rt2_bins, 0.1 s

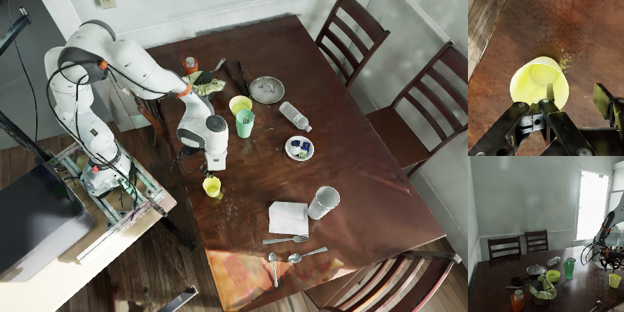R 281 -367 126, -8 0 -100, 99 10 -8, 47. Camera -47 -800 1296, 33 32 -89, 71 -71 1

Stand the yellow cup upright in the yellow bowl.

0 128 128 128 128 128 128 119
